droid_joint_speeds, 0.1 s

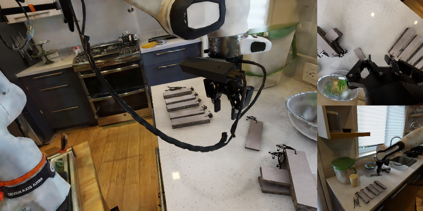R joints -18 15 -3 -111 0 127 -26, 571 -211 73, 0 -2 -100, -9 100 -2, 56. Camera 241 -516 369, 33 80 -49, 87 -46 -17

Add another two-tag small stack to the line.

[-0.09, 0.17, 0.01, 0.26, -0.01, -0.09, -0.39, 0.30]
